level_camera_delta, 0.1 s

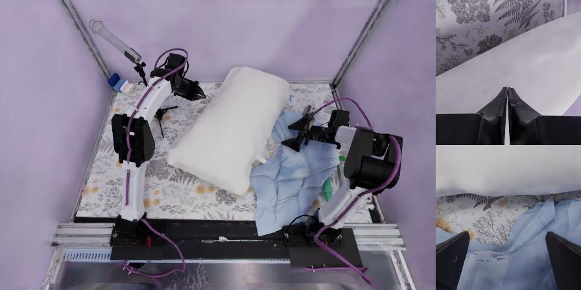R 275 779 505, -87 27 42, 45 7 89, 89. L -80 713 659, 35 81 47, 39 -58 71, 0. Camera 855, -2 86 51, 100 2 0

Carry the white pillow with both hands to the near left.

R495497499500498503500 L493507502496501501500
